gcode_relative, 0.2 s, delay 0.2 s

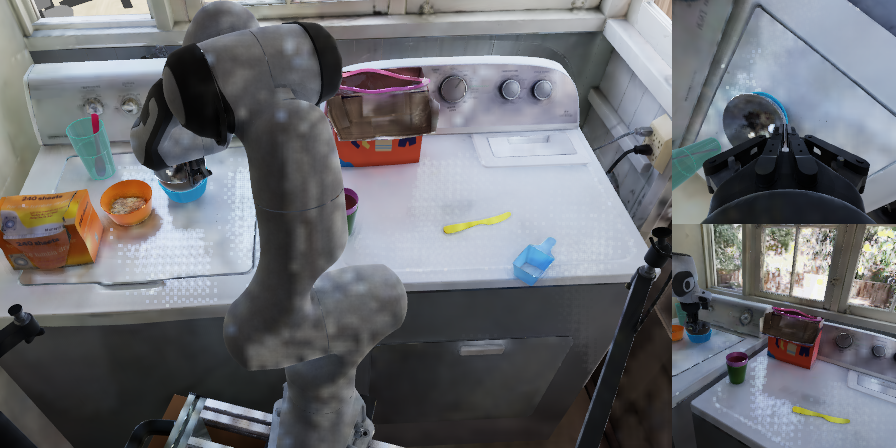R 431 429 97, 13 21 -97, -53 -81 -25, 4. Camera -413 -142 959, 66 18 -73, 25 -97 -1

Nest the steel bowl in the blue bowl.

G91 G1 X-0.3 Y0.1 Z-4.9 A0.0 B0.0 C0.0 S0.0
